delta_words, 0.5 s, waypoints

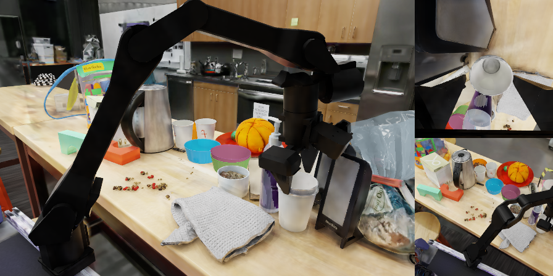R 176 250 481, 10 99 9, -68 13 -72, 86. Camera 357, 0 33 94, 100 0 0

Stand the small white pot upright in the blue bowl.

R up 12 tipaway 0 close 1
